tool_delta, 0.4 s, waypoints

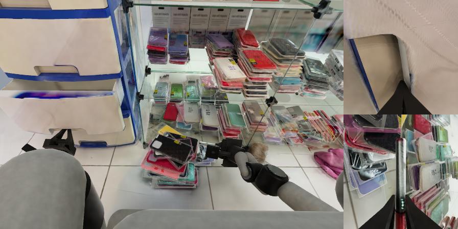R 197 568 400, -33 60 73, 15 -73 66, 12. L -380 483 416, -1 -28 96, 13 -95 -28, 0. Base. Camera 713, 1 70 72, 100 -2 0

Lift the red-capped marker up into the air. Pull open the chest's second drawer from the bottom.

R591558505468514477488 L501516443501500500500 B500500500
